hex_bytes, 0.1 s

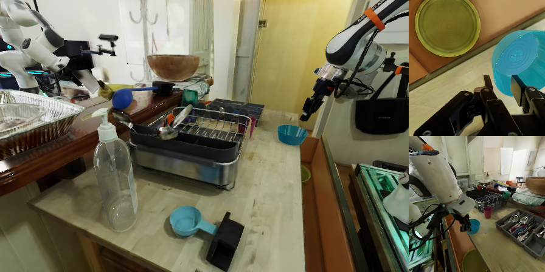R 438 294 789, -29 96 2, -72 -21 -66, 30. Camera 387, 1 45 90, 100 -3 0

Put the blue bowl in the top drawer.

8028068977F98057FEA93
